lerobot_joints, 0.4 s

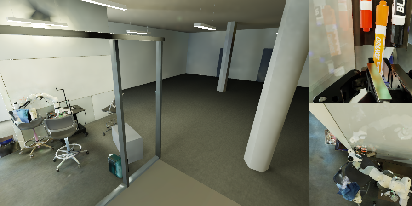R joints -4 50 -19 -76 -11 132 -10, 722 -299 131, 2 -41 -91, -3 91 -41, 15. Camera 822 4220 1611, -68 -65 -35, -69 72 0
{"j1.pos": -3.5, "j2.pos": 50.1, "j3.pos": -18.8, "j4.pos": -75.6, "j5.pos": -11.3, "j6.pos": 132.0, "j7.pos": -9.8, "grip.pos": 18}

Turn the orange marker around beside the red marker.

{"j1.pos": 1.8, "j2.pos": 38.1, "j3.pos": -19.7, "j4.pos": -87.5, "j5.pos": -12.4, "j6.pos": 127.9, "j7.pos": -8.2, "grip.pos": 0}
